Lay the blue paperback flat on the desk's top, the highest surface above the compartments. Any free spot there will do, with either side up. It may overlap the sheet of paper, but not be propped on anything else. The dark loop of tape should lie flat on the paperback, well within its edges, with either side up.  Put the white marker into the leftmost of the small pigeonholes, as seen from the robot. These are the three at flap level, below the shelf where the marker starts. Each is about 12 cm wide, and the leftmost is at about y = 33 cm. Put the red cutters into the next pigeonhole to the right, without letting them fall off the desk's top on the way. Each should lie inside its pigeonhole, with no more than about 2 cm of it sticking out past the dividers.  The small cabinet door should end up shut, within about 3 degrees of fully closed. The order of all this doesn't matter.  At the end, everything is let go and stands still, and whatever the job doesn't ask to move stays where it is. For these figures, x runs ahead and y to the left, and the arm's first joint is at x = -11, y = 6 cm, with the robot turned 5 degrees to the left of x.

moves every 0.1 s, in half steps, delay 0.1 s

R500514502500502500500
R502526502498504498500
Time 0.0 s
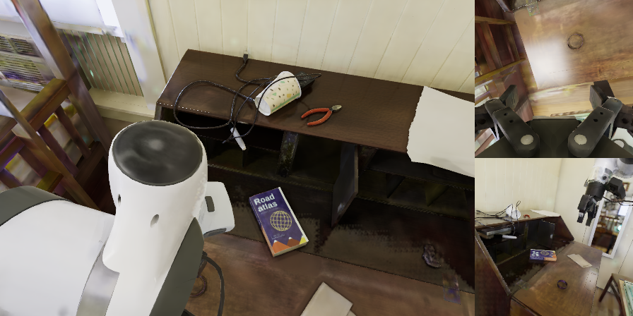C554 R467632295480598509585522453088e462557171

R503566507497508495500
R506600509496514491500
R507640514494518489500
R512666513491522484500
R516680513491524482495
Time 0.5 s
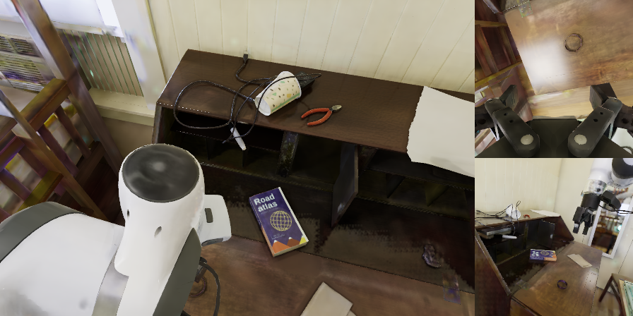C554 R467650296483598507583518447088e463556177

R520686514490526482495
R520682514491526484495
R521678517491526484500
R519660516491522484500
R517646516493520486500
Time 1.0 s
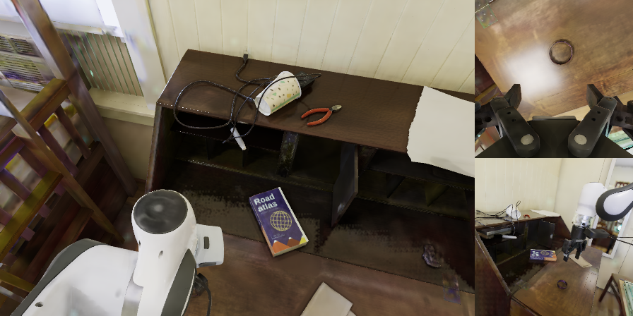C554 R469683298494600503575507435082e464555195

R513618517494518489500
R511598515496516491500
R510568512497512493500
R509546514499508496500
R507522514501506496500
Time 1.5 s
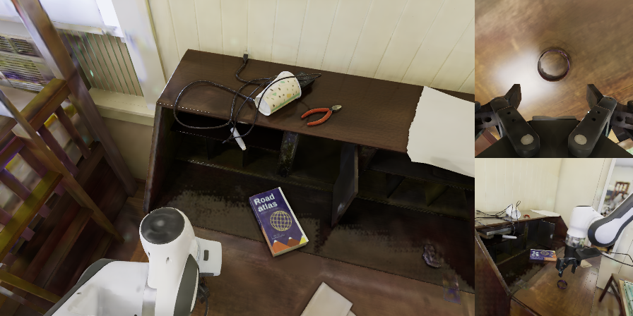C554 R470702299499600499570500429082e468558211

R507508514
R508500512
R506496511
R506496509
R507498507
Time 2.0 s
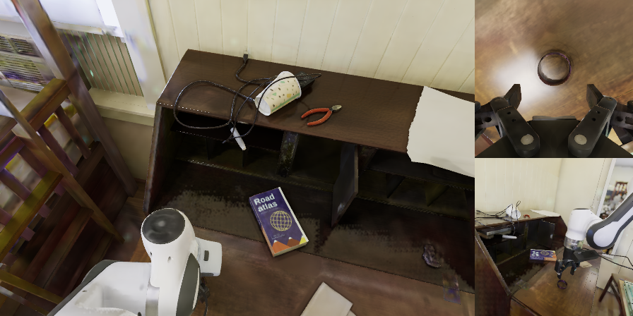C554 R470703300499600499569500428082e468558213

R507498506
R505500505
hold
hold
hold
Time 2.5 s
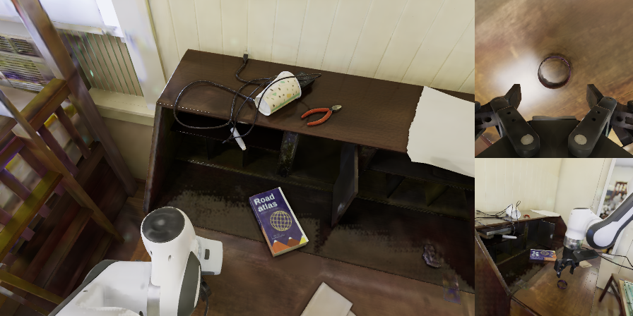C554 R471702301500600500569500427082e469559214

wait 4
R500512498
R498524498
R498552498
R498574498
R501580496
R501576494
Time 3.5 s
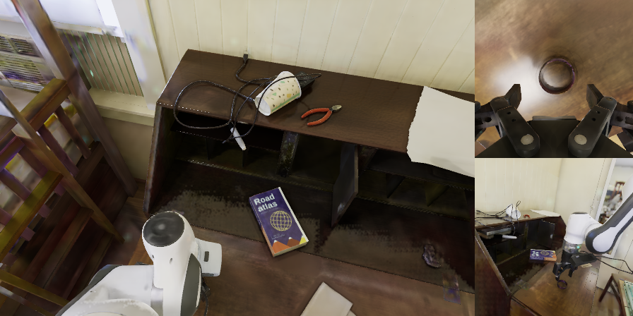C554 R470710301500600500569500428082e470561220

R505554495
R504534499
R504516501
R504504503
R504500501500500500460
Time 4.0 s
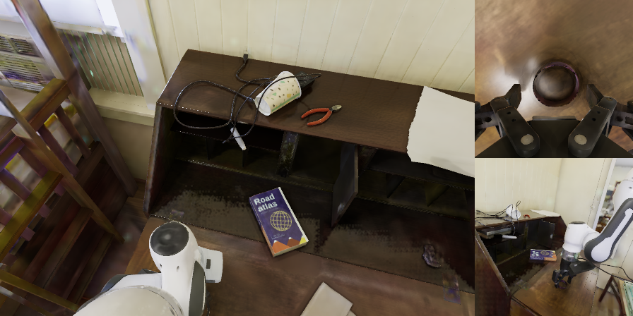C554 R470718301500600500569500428082e473564227

R504498501500500498460
R504498499500500500460
R504498499500500500460
R504498499500500500460
R503500496500500500460
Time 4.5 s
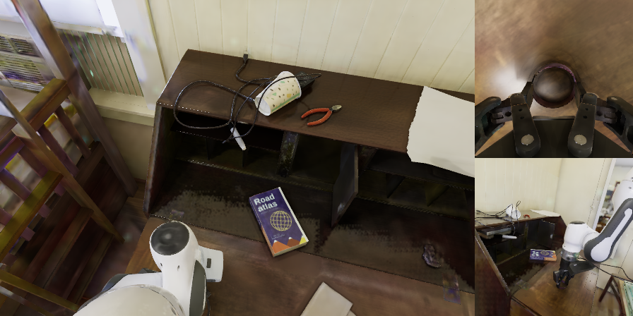C554 R471718301500600500569500427054e473564227

R501500496500500500460
R499500496500498500460
R499500496
R499500496
R499500496
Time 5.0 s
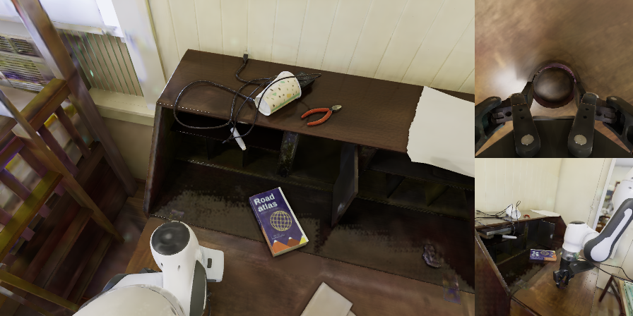C554 R471718301500600500569500427053e473564227

R499500496
R499500496
R499500496
R499500496
R500482498
R502466498
R511428506
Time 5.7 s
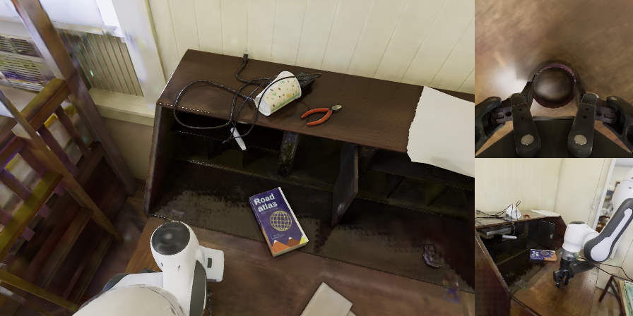C554 R471717301499600500569501428053e472563225

R520392512
R553392540498496498490
R584404566496494497490
R623438595496490499490
R648470616494488501490
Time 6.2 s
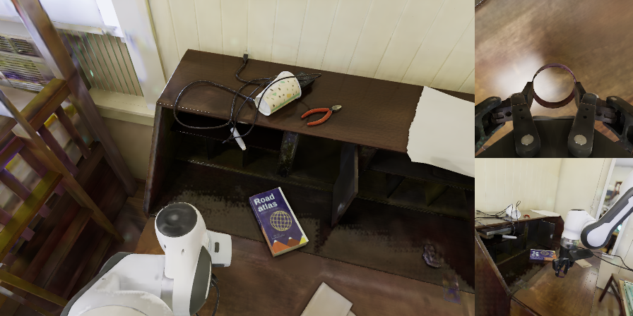C554 R480702309501600502571501430053e473561221

R661494631494486501490
R661510641493486503490
R660518647493484503490
R661520650492484500490
R647528639492486500490
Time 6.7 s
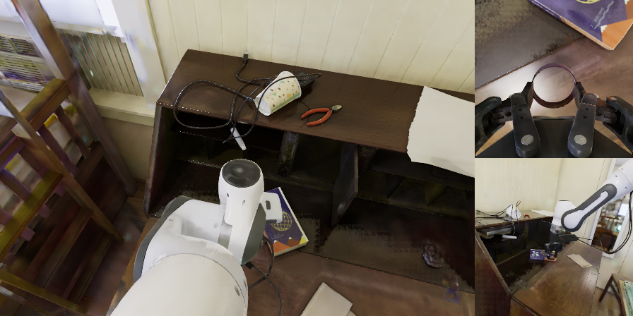C554 R508699331500600503578502437053e482569232

R633538626494490501490
R597548594494494501490
R568554565494496501490
R541544537494498501490
R524532521494500499490
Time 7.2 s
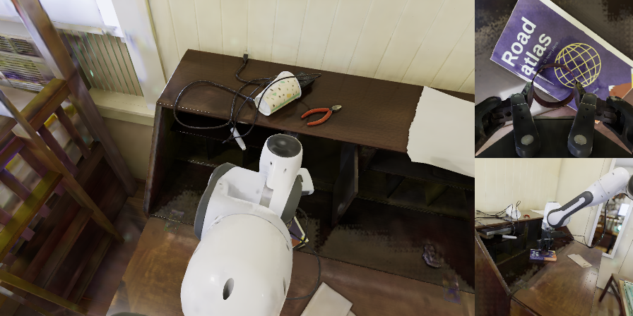C554 R524706346499600503580502441053e490582245

R518514512494500499490
R517504506494500499490
R516498503494500499514
R514498503494500499508
R514500501494500499508
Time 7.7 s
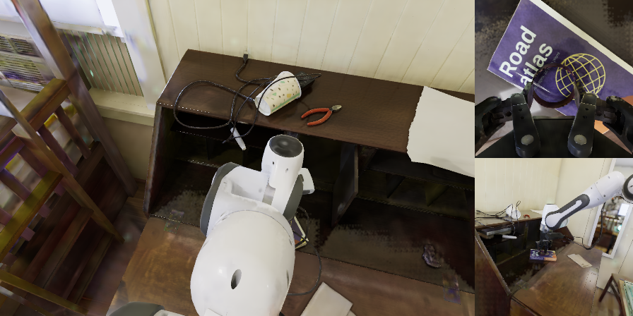C554 R525708348499600502580502441060e492585247

R514500501494500499500
R512502500
R510502502
R504504503
R500502502
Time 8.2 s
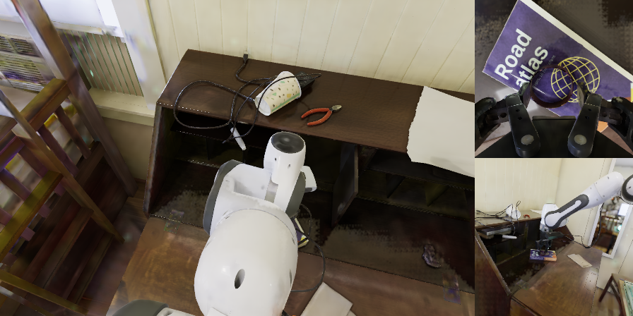C554 R527708348500600500581500441061e492586248

hold
hold
hold
hold
hold
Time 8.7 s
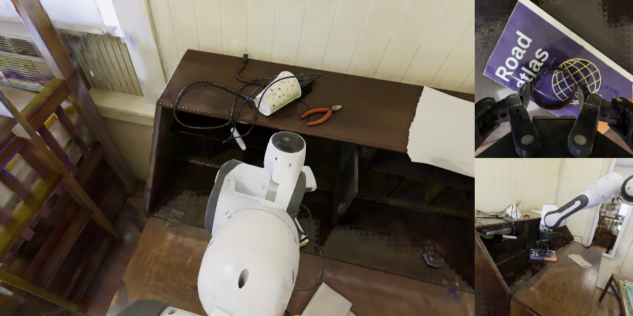C554 R527708348500600500581500441061e493586248

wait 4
R500486498
R500472498
R516468522500510500509
R531466547500518500509
R548482573500526500519
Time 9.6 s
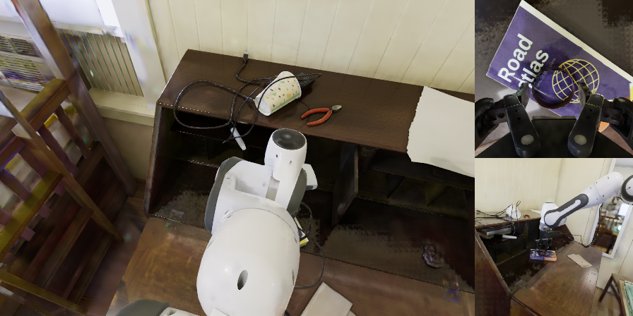C554 R529704351500600500577500436072e494589250

R559504592500532500513
R556524595500530500515
R547534591500526500505
R529534577502518502500
R515526564502514502500
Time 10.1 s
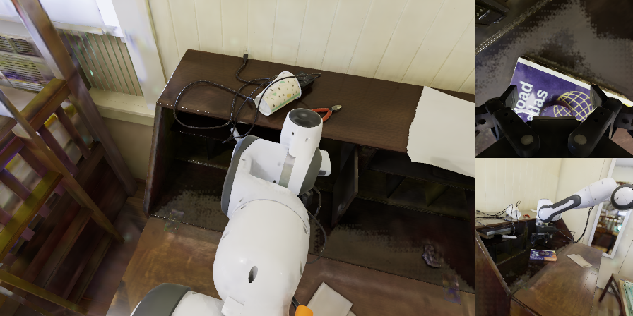C554 R538704361501600499566499425088e496598255

R505518546502508502500
R497510532
R493506523
R490506518
R489506514
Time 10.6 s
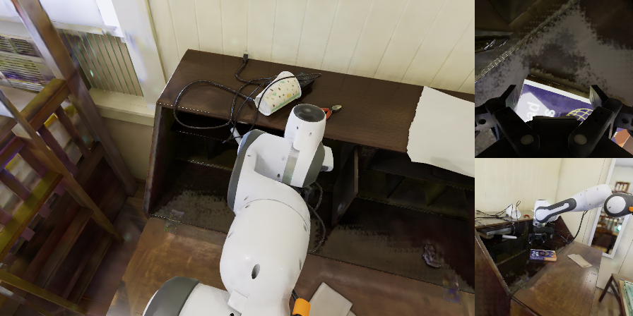C554 R540705365501600499564499423088e497605258

R489506514
R490506510
R494506507
R499504504
hold
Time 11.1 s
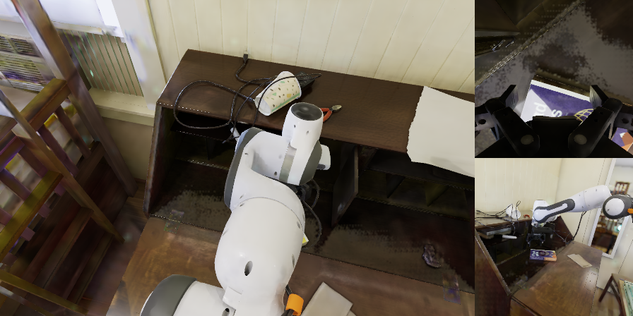C554 R539706367500600500563500422088e496607259

hold
hold
hold
hold
hold
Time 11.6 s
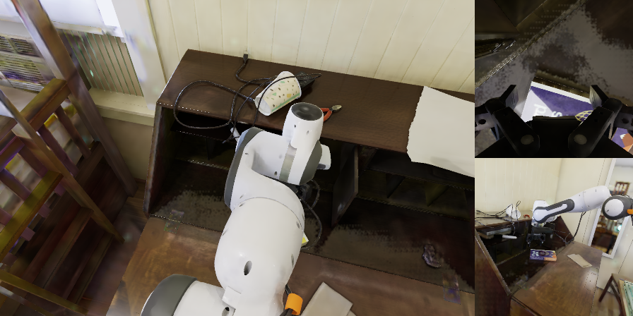C554 R539706367500600500563500422088e496607260

hold
hold
hold
R498512498
R499526496
R499544496
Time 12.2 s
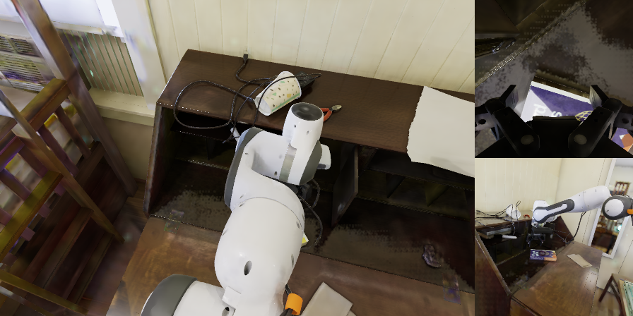C554 R539707367500600499564500423088e497608260

R499560496
R493550493
R490536490
R472518478504504499500
R455504468505508497500
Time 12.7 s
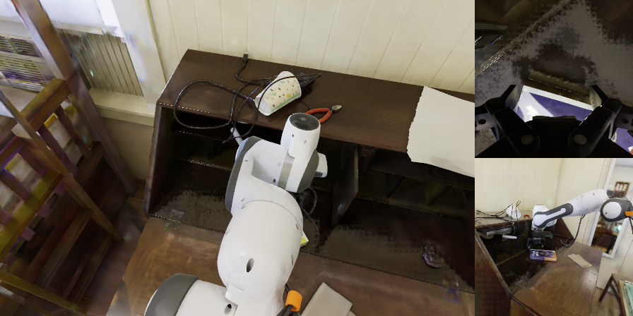C554 R538716365499600498564499423088e496608260

R428494454505514497500
R406488442503518496500
R386486428500522498500
R380486420500524498500
R381488414500526498500
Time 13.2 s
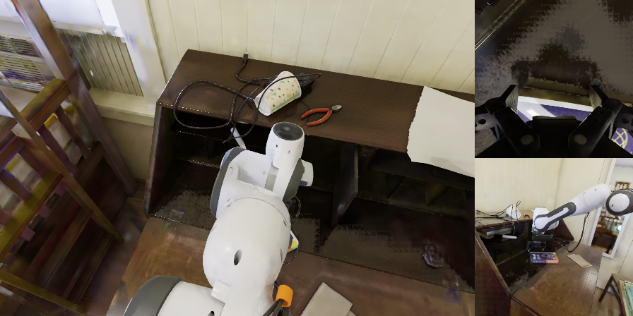C554 R524717360499600499558500419088e491599258

R386488411501526496500
R390488410503526496500
R390488412503526496500
R390488412503526496500
R391488412503526496500
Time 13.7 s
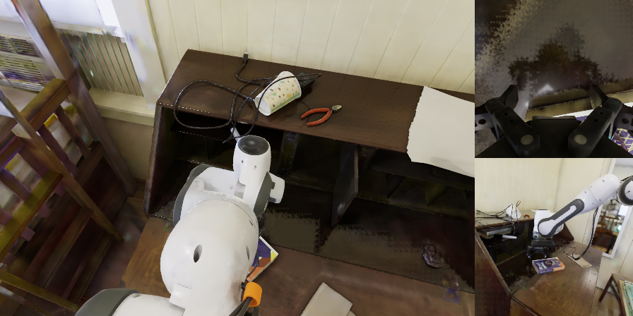C554 R504717349499600498548499412088e483587252

R391488414503526496500
R393486417505524497500
R392486419505524497500
R394486419505524497500
R394486419505526497500
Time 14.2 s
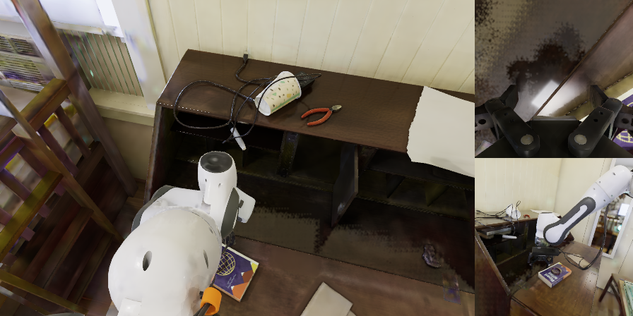C554 R485717338499600498537498407088e475579247

R396486421505526497500
R396488421505526497500
R398488422505526497500
R397488424505524497500
R399488424506524499500
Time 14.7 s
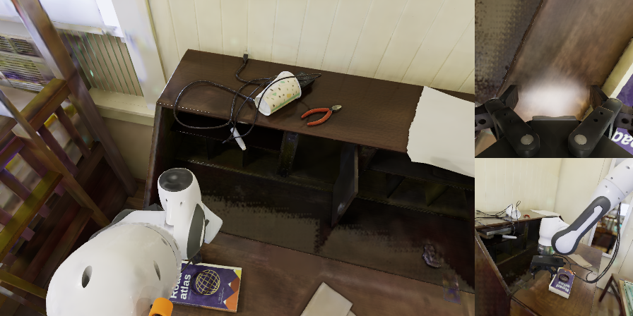C554 R465718327499600497525497403088e467574241

R401488426506524499500
R403488427506524499500
R412488433506522499500
R419490438506520499500
R435492448506518499500
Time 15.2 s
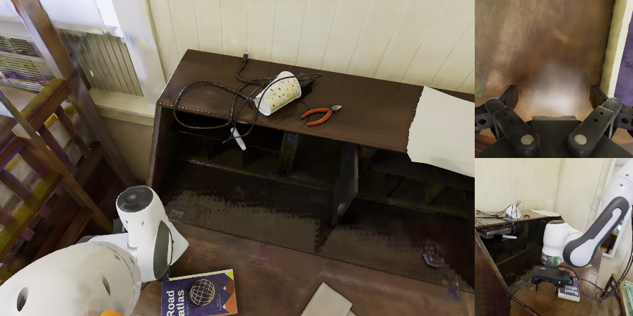C554 R448718317500600497514497401088e461570237

R448494455506516499500
R464492466506512499500
R475492474506510499500
R485488483506508499500
R490488488506506499500
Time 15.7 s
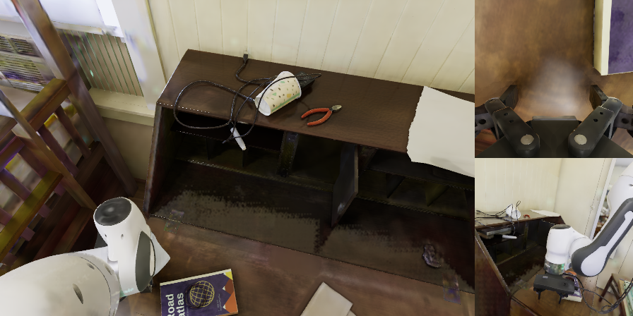C554 R441719312500600497508497400088e458569235

R494486491506506499500
R494486491506504499500
R494486491506504499500
R494486491506504499500
R496488491506502499500
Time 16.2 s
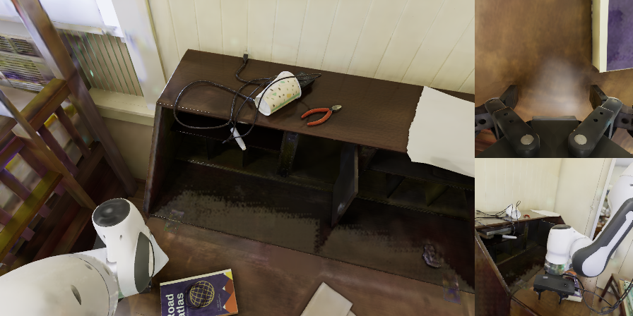C554 R441719311500600498507498400088e458569234

R498492491
R501496494
R504498499
R504502503
R503502505
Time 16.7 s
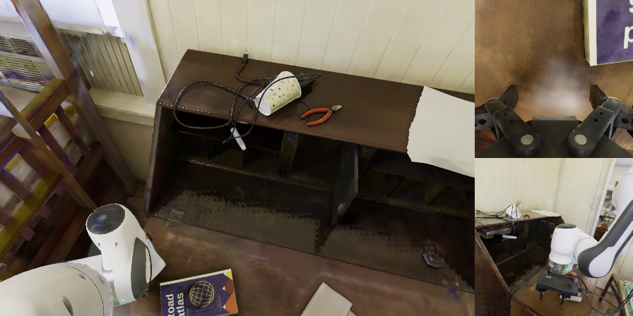C554 R440717310500600500506500400088e458567232

R501504504
R501504504
R499504504
R499504504
R499504504
R499504504
R499504504
R499488504
R499474506
R499434506500502500500
R502396502
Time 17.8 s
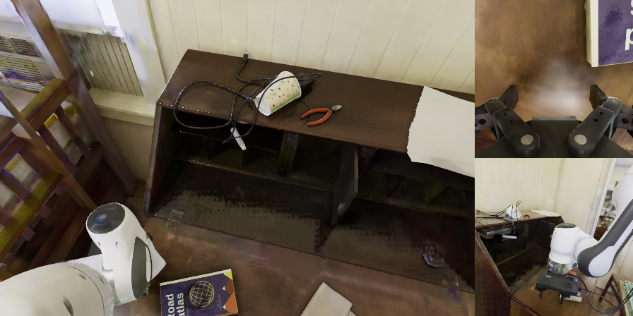C554 R440716311500600501506501400088e459566230

R542390476498524500500
R580400451496546499500
R622434421496570501500
R648464398496584501500
R661482384495592503500
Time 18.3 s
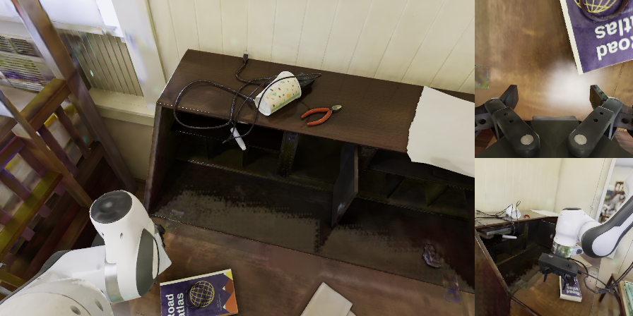C554 R455702308501600501478502403088e464560218

R661488384497596504500
R653492391499592504500
R648494398504590503500
R622510413504566503500
R600526429504544501500
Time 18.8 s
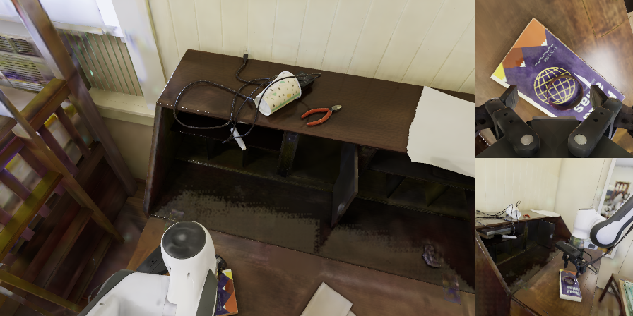C554 R486703290500600499428499430088e470557208

R563528450502524500500
R539526467502512500500
R518518483
R510510492
R505506495
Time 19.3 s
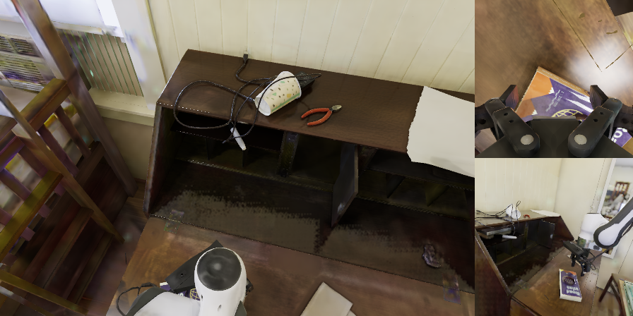C554 R494707284500600499422500438088e473557207

R505502495
R505502495
R505502495
R505502497
hold
hold
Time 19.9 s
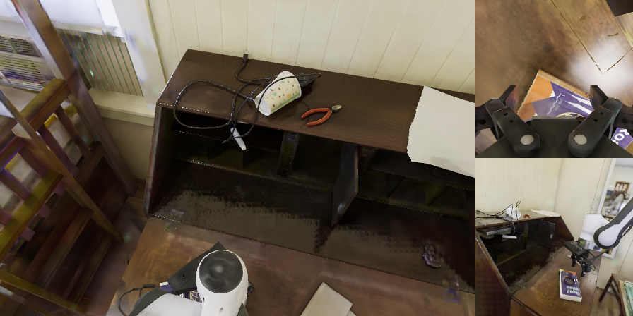C554 R495708283501600500421500439088e473557207

hold
hold
hold
hold
hold
